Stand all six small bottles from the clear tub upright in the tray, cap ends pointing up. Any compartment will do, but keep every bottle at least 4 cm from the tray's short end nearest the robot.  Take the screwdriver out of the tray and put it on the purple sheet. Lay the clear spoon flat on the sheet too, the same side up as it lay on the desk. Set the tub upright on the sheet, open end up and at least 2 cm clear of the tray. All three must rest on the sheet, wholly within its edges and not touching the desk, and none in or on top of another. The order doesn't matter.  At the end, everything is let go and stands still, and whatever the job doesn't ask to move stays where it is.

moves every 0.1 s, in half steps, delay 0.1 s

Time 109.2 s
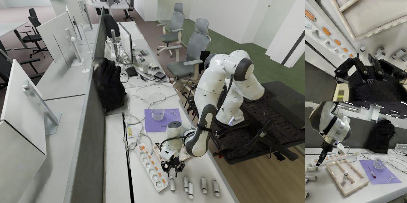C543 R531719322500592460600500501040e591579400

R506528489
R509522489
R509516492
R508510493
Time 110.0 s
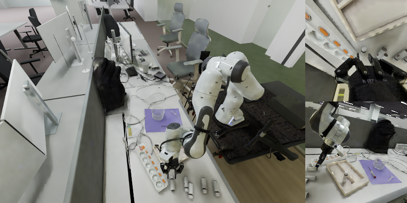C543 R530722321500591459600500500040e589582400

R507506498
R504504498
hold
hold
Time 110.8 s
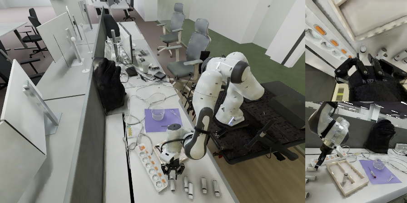C543 R531723320500591458600500502040e589583399

R499498504
R500512503
R500526503
R500540503
R502550501
R500546497
R498540493
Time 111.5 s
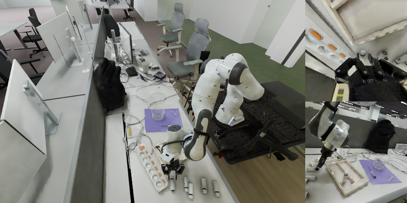C543 R532727321500591459600500501040e587585399

R496524492
R496512489
R496502489
R498500490
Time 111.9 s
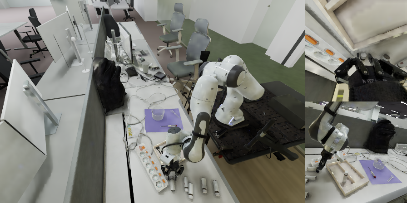C543 R532731321500592460600500501040e586588398

R499500492497498500494
R501500493497498500494
R501500493
R501502493
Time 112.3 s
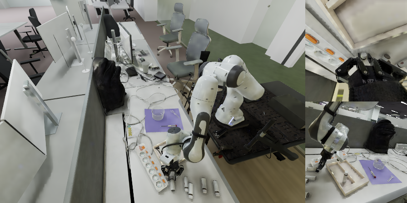C543 R531731321500591459600501502034e586588398

R499502494
hold
hold
hold
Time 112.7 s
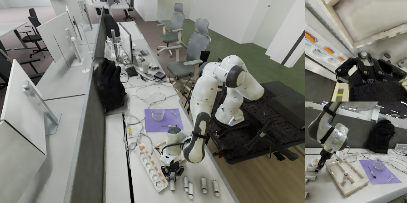C543 R532731320500591459600501502034e585588398

hold
hold
R502502501500498500466
R502502501500498500466
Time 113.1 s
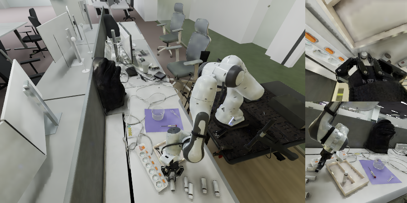C543 R531731320500591458600501502033e585588399

R500502503500500500468
R502502504501500498478
R502502504501500498478
R502502504501500498478
R502502504
R502502504
R502502504
R502502504
R502478504
R502452504
R502414507
R504376508504500498490
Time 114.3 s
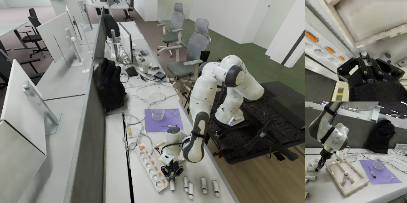C543 R531730320500591458600501502022e586587399

R516368531519506492490
R527378555534512486490
R539408573545518482490
R545432578548520482490
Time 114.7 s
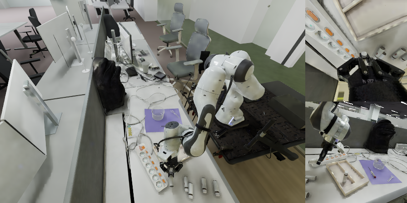C543 R529718322502593463600498500022e592579399

R546452581551522482490
R543464581551524482490
R536468580551524482490
R529466575549524483490
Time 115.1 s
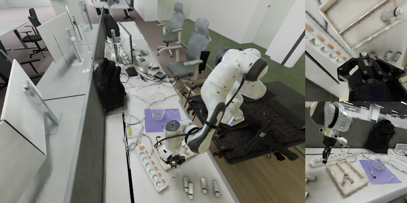C543 R534713333510599486599489490022e601573395

R523462570549524483490
R521462566549524483490
R520464565549522483490
R517468562551522485490
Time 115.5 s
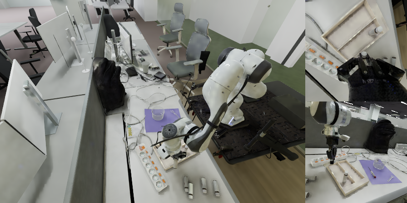C543 R539710347521597512595482474022e604573392

R514474563551522485490
R512478561553522486490
R512480561553522486490
R511480560553520486490
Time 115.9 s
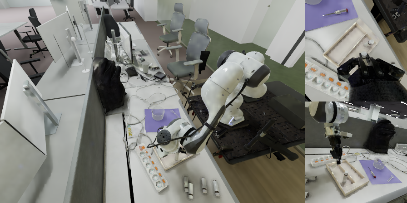C543 R543708358534589532589481460022e602576389

R511478560553520486490
R509476559553520486490
R509474559553520486490
R508474558554520487490
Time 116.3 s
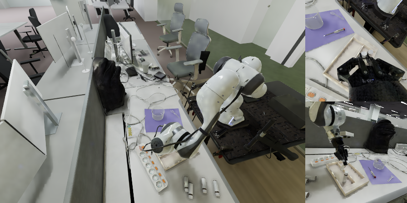C543 R546707368545577546584483448022e599582386

R508474558555520486490
R508476558555518486490
R507492555553518486490
R504506549548516488490
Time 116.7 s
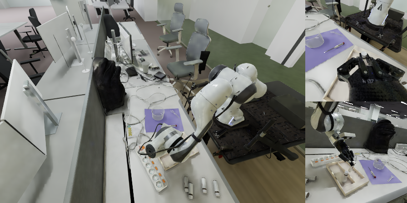C543 R550705380558556559575491435022e594593382

R499508533535512492490
R493514515524506496490
R489512501514504501490
R489506491510502503490
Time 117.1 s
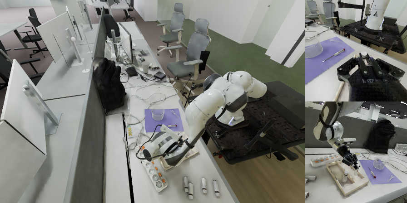C543 R551710386565542563571496430022e590604380

R490502490507502503490
R493498489506502502490
R493494489506502502490
R496494489
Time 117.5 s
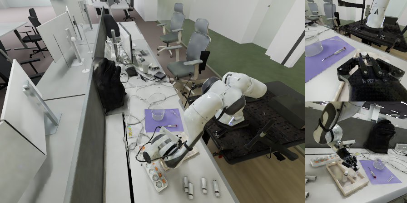C543 R551713387564542564571498430022e589608379

R496496489
R496498489
R496496489
R497492487
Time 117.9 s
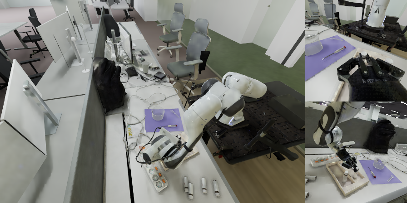C543 R550715387564541565572498430022e588610379

R497488487
R497488487
R497488487
R499488489
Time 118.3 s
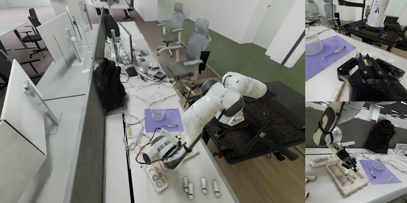C543 R550715386564541565572499430022e588611379

R501488493
R503492497
R503496500
hold
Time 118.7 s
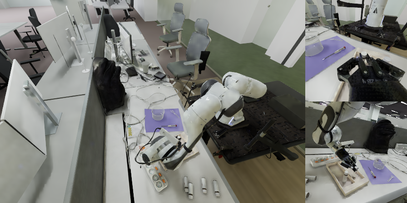C543 R550714385565541565571500429022e588611379

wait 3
R502502501
R502506501
R502508501
R500512503
R500512503
R499510502
R499510502499500502525
R497508500499500502525
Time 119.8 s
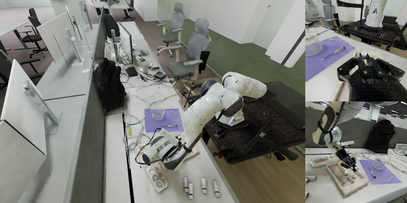C543 R550715385565540564571500429022e588611380

R497508500499500502525
R497508500499500502516
R497508500499500502507
R497508500
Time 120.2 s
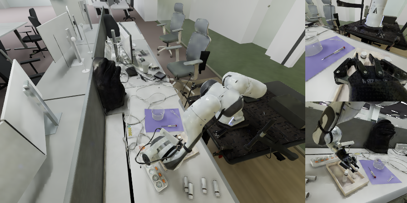C543 R550715385565540564570500429047e588612380

R497508500
R498508499
R498506499
R498504499
hold
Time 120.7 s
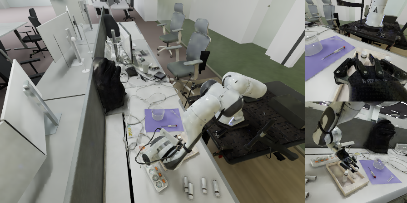C543 R550716385565541564571500429047e587612380

hold
R493482492
R487464487
R479434472
R475406464501498498500
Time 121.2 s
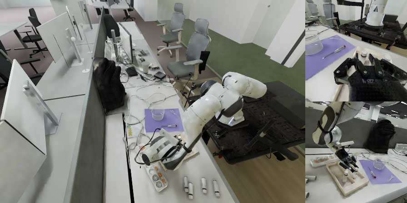C543 R549715384564542564571500429047e587612380

R491416444497492500500
R511438429493486502500
R529458420490480502500
R541474417492478504500
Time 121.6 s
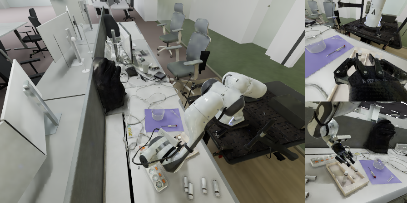C543 R547707375562546564572498431047e589610379

R545486418489476507500
R546494421488476508500
R535492451492480507500
R535490454492482507500
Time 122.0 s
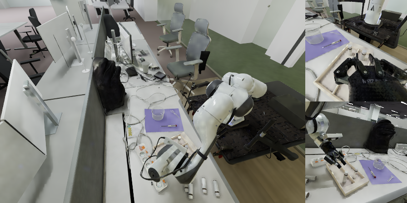C543 R552707361554552567579496439047e594607374

R535492451492480507500
R538494441488478508500
R532492457492482507500
R536490452492480507500
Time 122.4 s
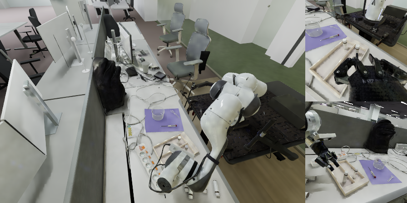C543 R557708350546558567584495446047e598605371

R537492448491480508500
R539496439490478510500
R532492457494480508500
R535492454494480508500
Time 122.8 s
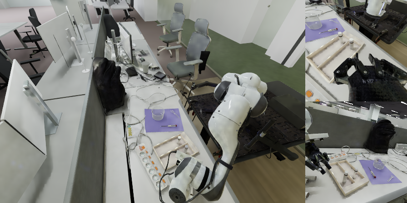C543 R562709340539563567588495453047e603603369

R534494448491478508500
R537496438488476508500
R528494456492482507500
R531492453492480509500
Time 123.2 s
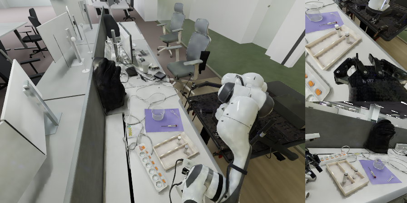C543 R567711329531568566592495462047e607602366

R530496447491480508500
R534498435490476510500
R526494452492480509500
R527500447492480509500
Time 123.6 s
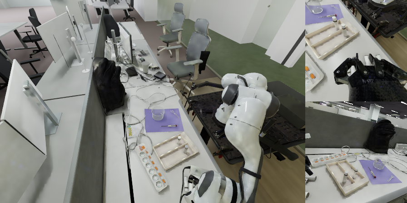C543 R572712320523573564595496470047e611602364

R526504446492480509500
R523506446491480508500
R518506458494482508500
R510518478498486506500
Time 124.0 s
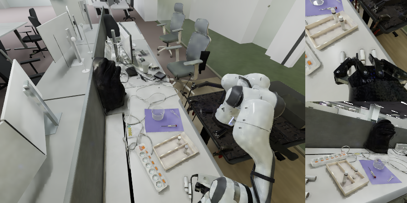C543 R577713311516578561597498478047e615602362

R504528495501490506500
R498534506502494504500
R497534510502494504500
R498530512502494504500
